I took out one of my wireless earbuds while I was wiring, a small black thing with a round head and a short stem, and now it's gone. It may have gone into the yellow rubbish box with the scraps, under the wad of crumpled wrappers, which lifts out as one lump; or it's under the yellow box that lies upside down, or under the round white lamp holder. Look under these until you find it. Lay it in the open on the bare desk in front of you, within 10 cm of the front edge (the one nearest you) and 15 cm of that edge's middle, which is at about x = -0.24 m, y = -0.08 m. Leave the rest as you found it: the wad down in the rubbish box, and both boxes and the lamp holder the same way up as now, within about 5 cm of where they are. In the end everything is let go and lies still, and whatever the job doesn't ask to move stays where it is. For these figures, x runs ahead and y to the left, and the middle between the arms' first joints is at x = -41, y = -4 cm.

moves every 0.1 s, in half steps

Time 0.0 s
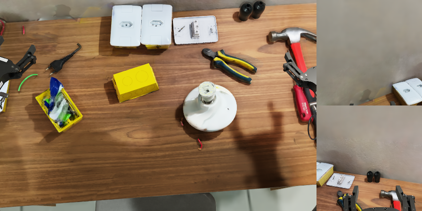C574 R579684336474527593596500527071e568712215 L424686340531526592595498468071e426711214

R488502499490486497500
R474506495480472493500
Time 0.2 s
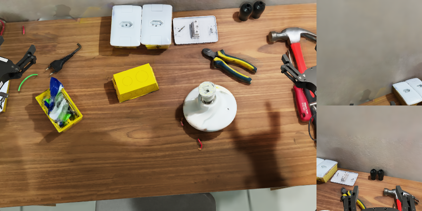C574 R577685335468532589594501534071e573711216 L424686340531526592595498468071e426711214

R468504496471460486500
R462506494467454480500
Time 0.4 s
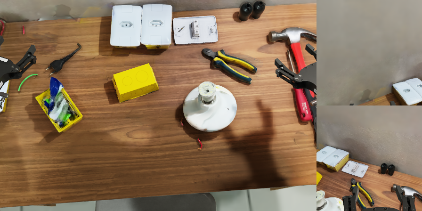C574 R572686334456543579588501548071e586705220 L424686340531526592595498468071e426711214

R466504496469452474500
R464506496471452474500e635382551
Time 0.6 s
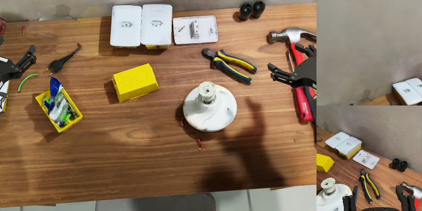C574 R567687333447555564577501563071e599696225 L424686340531526592595498468071e426711214

R466506496472454469500e617366556
R472512496474454465500
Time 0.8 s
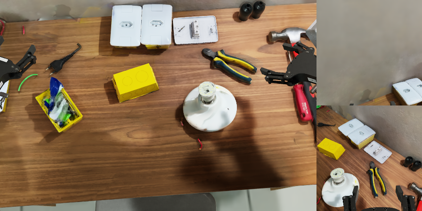C574 R563688333444564552569501573071e609686229 L424686340531526592595498468071e426711214

R458512498478450465500
R448512505482450467500
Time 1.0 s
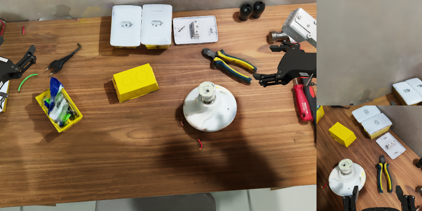C574 R559690331444575535554501584071e614675238 L424686340531526592595498468071e426711214

R427518512488448469500
R415530515492444468500e484388607
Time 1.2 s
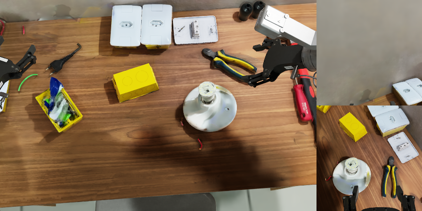C574 R552693332446581521539501592071e615665247 L424686340531526592595498468071e426711214

R393540520496444472500e454414615
R379548527499444474500e428436620
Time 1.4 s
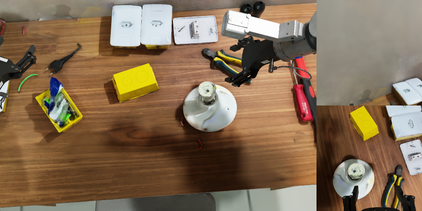C574 R538700333452588507515501599071e609656260 L424686340531526592595498468071e426711214

R375548525501448480500
R381550523501454486500
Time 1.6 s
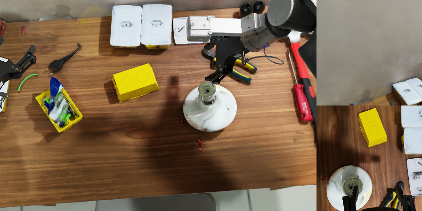C574 R526705336457590499497500600071e600653271 L424686340531526592595498468071e426711214

R381556521499456488500
R383556520501456486500
